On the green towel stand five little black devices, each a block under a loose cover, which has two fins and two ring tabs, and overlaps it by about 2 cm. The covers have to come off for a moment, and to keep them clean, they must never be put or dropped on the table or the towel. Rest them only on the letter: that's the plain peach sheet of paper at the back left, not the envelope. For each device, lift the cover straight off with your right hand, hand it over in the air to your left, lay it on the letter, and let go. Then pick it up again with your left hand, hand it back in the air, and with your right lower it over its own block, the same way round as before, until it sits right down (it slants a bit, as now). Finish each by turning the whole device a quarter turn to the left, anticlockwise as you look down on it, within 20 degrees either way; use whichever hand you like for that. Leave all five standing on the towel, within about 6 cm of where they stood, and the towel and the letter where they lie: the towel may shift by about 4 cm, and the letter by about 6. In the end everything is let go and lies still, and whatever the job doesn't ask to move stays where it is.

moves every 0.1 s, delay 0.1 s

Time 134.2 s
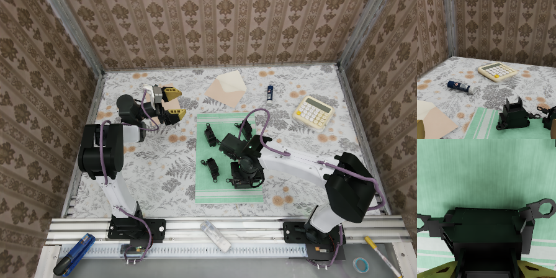C561 R524719326495600502599505510031 L472682388597495522522497402077

R500503496497468504490
R499503496498467503490
R499502496498467503490
R499502496498467503490
R499502496497468503490
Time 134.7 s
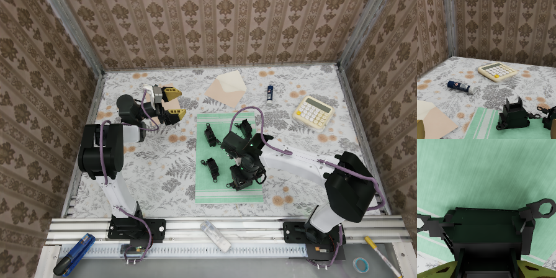C561 R524719327493600499589507545031 L472682388597495522522497402077

R499501497497468503490
R500500497497468503490
R500499496497467502490
R500499496498472502490
R500499496498476502490
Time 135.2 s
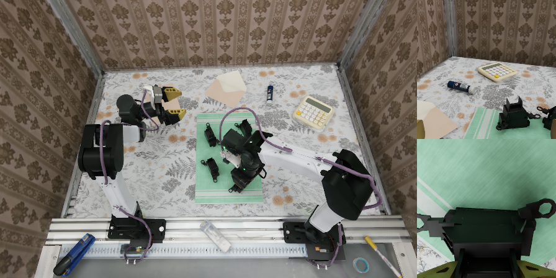C561 R524719327493600495567509574031 L472682388597495522522497402077

R500499496498484503490
R500499497498490503490
R499499498498494502490
R499499498498496502490
R499499498498497502490
